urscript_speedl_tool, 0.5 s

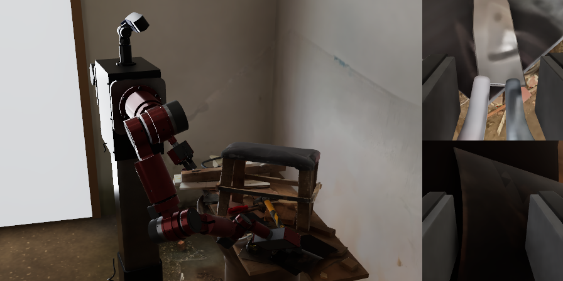R 306 951 1432, 71 63 32, 68 -47 -57, 31. L -105 984 2259, 57 77 -28, -45 0 -89, 34. Camera 997, 0 34 94, 100 0 0

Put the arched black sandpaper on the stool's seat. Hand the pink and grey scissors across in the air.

speedl(in_tool([0.000, 0.001, 0.000, 0.00, 0.00, -0.01]), a=5) # right
rq_move(255) # right
speedl(in_tool([0.000, 0.000, 0.001, 0.00, 0.00, 0.00]), a=5) # left
rq_move(204) # left
